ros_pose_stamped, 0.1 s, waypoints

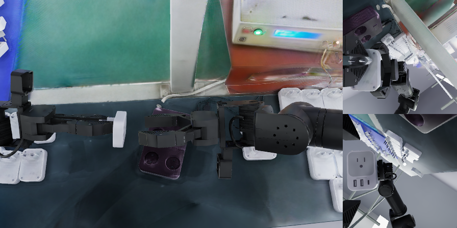R 337 75 167, 1 100 -5, -56 5 83, 103. L 352 141 155, -5 -99 -11, -63 -6 77, 14. Camera 168 3 757, 32 -1 -95, -3 -100 0
right_pose: {position: {x: 0.3374, y: 0.0748, z: 0.1673}, orientation: {x: -0.208, y: 0.695, z: 0.657, w: 0.205}}
right_gripper: {position: 0.1026}
left_pose: {position: {x: 0.3523, y: 0.1412, z: 0.1545}, orientation: {x: 0.696, y: -0.265, z: 0.207, w: 0.634}}
left_gripper: {position: 0.0141}

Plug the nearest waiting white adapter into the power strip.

right_pose: {position: {x: 0.3379, y: 0.0804, z: 0.1730}, orientation: {x: -0.209, y: 0.687, z: 0.664, w: 0.208}}
right_gripper: {position: 0.1019}
left_pose: {position: {x: 0.3504, y: 0.1361, z: 0.1574}, orientation: {x: 0.689, y: -0.248, z: 0.209, w: 0.649}}
left_gripper: {position: 0.0000}
